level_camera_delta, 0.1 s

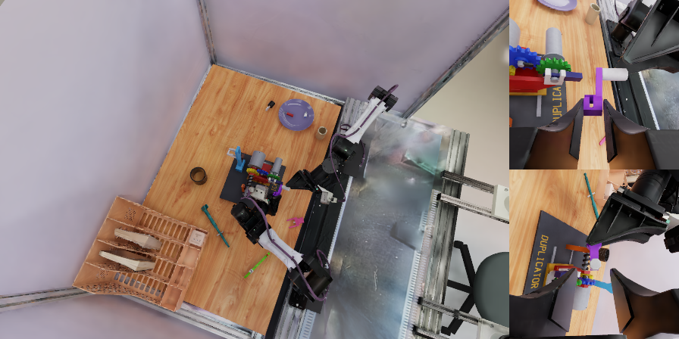R 151 1166 296, -71 42 -56, -46 -89 -8, 47. L 86 1192 267, 54 22 81, 80 -42 -42, 22. Camera 1349, 0 95 30, 100 0 0

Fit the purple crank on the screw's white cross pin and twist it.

R482504497499501498501 L500501500500500501478
